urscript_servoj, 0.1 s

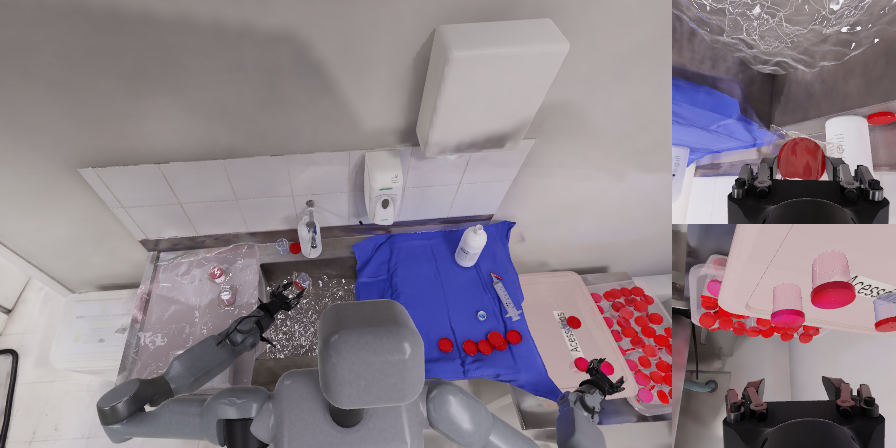R joints 47 -38 -115 75 -84 -18 -16, 125 -923 364, 41 -81 -41, 89 45 0, 67. L joints 33 -17 35 -118 121 -2 7, 471 136 458, 70 -57 -43, 62 78 -2, 53. Camera -118 7 1710, 56 -2 -83, -7 -100 -2
servoj([0.8271, -0.6700, -2.0048, 1.3082, -1.4694, -0.3187, -0.2714]) # right
rq_move(63) # right
servoj([0.5817, -0.2950, 0.6022, -2.0594, 2.1075, -0.0367, 0.1297]) # left
rq_move(104) # left

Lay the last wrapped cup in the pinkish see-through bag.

rq_move(61) # right
servoj([0.6131, -0.1893, 0.5744, -2.0469, 2.0062, 0.0303, 0.1652]) # left
rq_move(116) # left
